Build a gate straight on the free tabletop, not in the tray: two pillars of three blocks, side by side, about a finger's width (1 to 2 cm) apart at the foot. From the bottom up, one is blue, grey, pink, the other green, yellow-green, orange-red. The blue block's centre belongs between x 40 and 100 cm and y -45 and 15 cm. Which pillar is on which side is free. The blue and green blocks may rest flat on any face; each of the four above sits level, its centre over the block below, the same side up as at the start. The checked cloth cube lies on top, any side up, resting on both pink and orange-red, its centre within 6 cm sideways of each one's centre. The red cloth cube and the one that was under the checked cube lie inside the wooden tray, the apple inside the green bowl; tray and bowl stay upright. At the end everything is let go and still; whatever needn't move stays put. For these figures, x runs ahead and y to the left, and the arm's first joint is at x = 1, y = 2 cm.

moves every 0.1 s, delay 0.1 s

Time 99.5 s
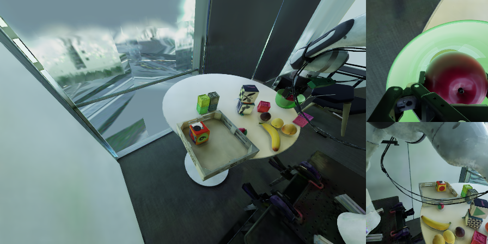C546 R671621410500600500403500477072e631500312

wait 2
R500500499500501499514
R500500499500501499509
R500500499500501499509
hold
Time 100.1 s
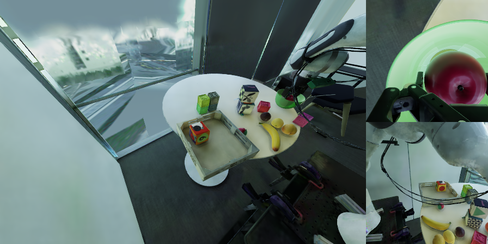C546 R671621410500600501403500477079e631500312

hold
hold
hold
hold
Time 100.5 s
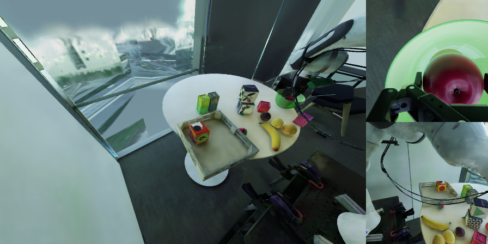C546 R671621410500600501403500476081e630500312

R501498499
R501498499
hold
R500494499
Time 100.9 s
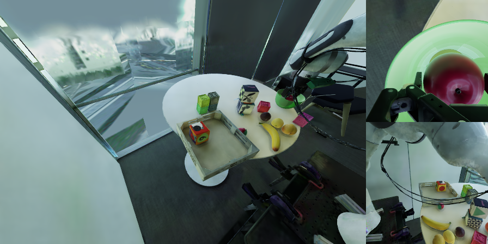C546 R671621410501600501403501477081e630499312

R500490499
R500484499
R499479499
R499475497
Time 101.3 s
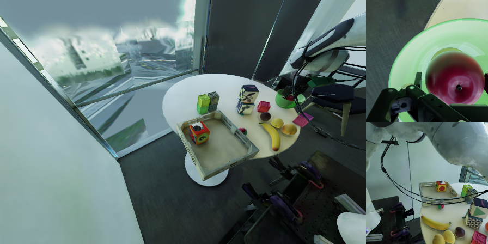C546 R672619411501600502403502478081e630499312

R498473495
R498468489497498501500
R498464485497497501500
R498461473497495501500
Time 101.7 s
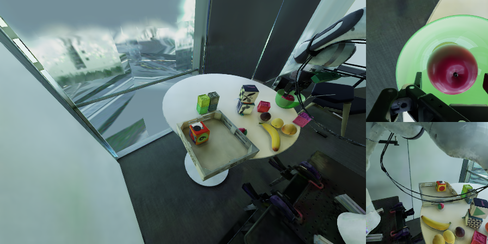C546 R672612411501600502403501478081e630495309

R498461462497492500500
R497468444497488500500
R496476430498484501500
R495488416498481501500
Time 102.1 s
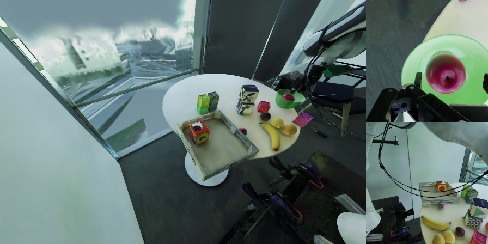C546 R672602403502600501404502472081e630487302

R495497408499479501500
R493507412500480501500
R492514421501482502500
R492516444501486502500
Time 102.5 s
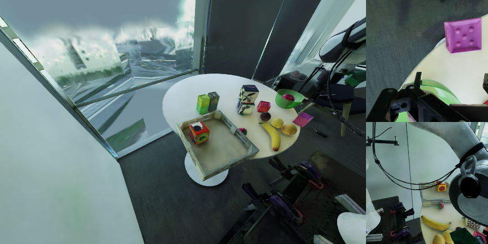C546 R672603380502600499409501458081e631476289

R495516465501489501500
R497508484501492500500
R499502496501494500500
R499497502502495500500
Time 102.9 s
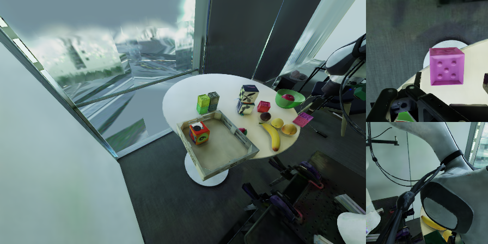C546 R671609368500600499413500452081e632472283

R499494505502496500500
R499494505502496500500
R499494504501496500500
R499495503501497500500
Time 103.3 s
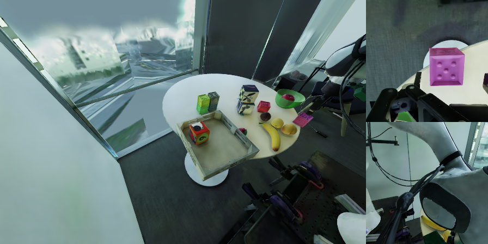C546 R670609368501600500413500450081e632472283

R500496502
R502498501
R502499500
R502501499
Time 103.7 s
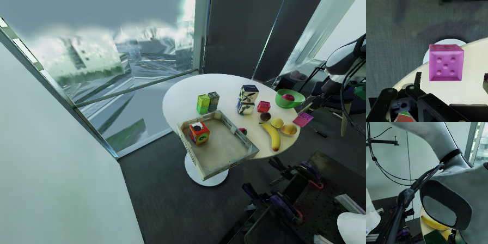C546 R670608369500600501415501448081e632471282

R502501499
hold
hold
hold
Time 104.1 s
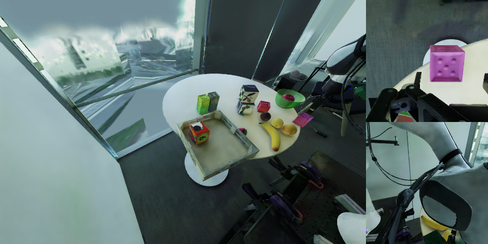C546 R670608369501600501415501448081e633471282

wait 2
R501510500
R502519500
R503533500
R503546501
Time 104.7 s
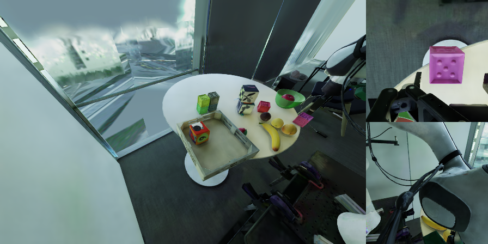C546 R670610368500600500415501448081e633472283

R503548502
R503545503
R503531504
R502518506
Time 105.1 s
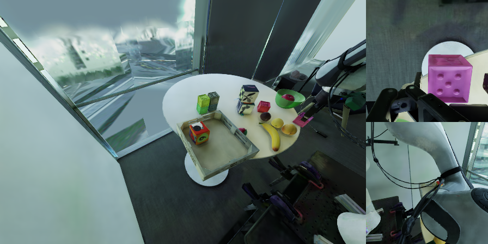C546 R670621367501600500415500448081e632476290

R502507508
R502502509
R502502508
R502503505
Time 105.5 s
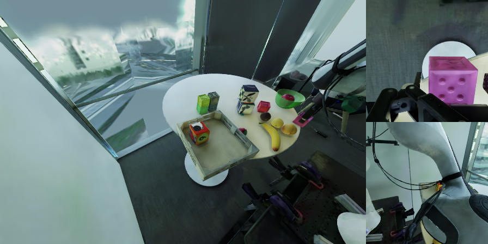C546 R671623367501600500415501448081e632478292

R502504502
R501503500
hold
hold
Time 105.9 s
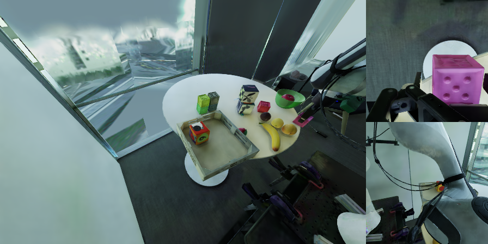C546 R671624369501600500414501448081e632479293

hold
R499498499
R499498499
R499498499
R499498499
R499498499
R499498499
R499498499
R499498499500500501460
R499498499500500501460
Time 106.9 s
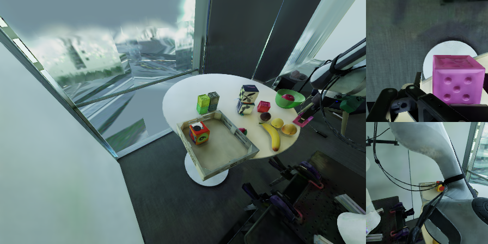C546 R671625369501600500414501448080e632479294

R499499499500500501460
R499499499500500501460
R499499498500500501460
R499500498499500500460
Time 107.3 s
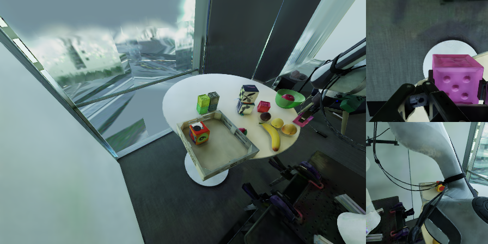C546 R671624369500600501414501448050e632479293

R499501498499500500460
R499501499500500500460
hold
hold
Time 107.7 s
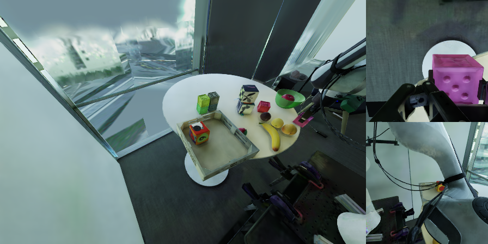C546 R671624368500600500414500448050e632478293

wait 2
R500497499
R500493499
R500485499
R500477499
R501461498
R501448496
R500428496
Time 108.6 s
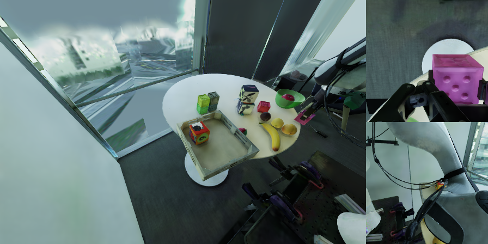C546 R671618369499600501415500447050e633476289

R498414496
R495405496
R492402498500501499490
R475413503499496499490
